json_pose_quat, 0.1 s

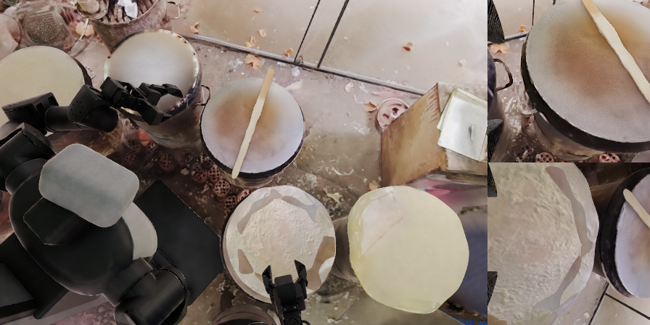R 264 -417 182, 45 44 -78, 80 -58 13, 73. L 409 201 186, 48 -25 -84, -87 -6 -48, 74. Camera 218 -292 1262, 18 17 -97, 68 -73 0
{"right": {"position": [0.264, -0.417, 0.182], "rotation": [0.095, -0.830, -0.447, -0.320], "gripper": 0.073}, "left": {"position": [0.409, 0.201, 0.186], "rotation": [0.086, -0.677, 0.679, -0.270], "gripper": 0.074}}

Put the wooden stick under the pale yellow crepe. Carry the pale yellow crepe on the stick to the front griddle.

{"right": {"position": [0.256, -0.416, 0.180], "rotation": [0.097, -0.824, -0.464, -0.311], "gripper": 0.072}, "left": {"position": [0.410, 0.187, 0.183], "rotation": [0.095, -0.658, 0.704, -0.251], "gripper": 0.073}}
